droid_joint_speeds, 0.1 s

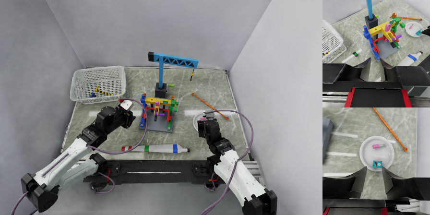R joints 20 34 19 -25 20 2, 217 -287 87, 79 -8 -60, 5 -98 20, 50. L joints -36 45 38 -17 1 1, 237 134 204, 73 -55 -41, -60 -80 1, 29. Camera -150 -2 952, 50 -2 -86, 0 -100 2

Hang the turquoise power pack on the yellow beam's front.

[0.00, -0.05, -0.08, 0.05, 0.09, 0.03, 0.42, 0.04, -0.05, -0.01, 0.01, 0.08, 0.04, 0.66]
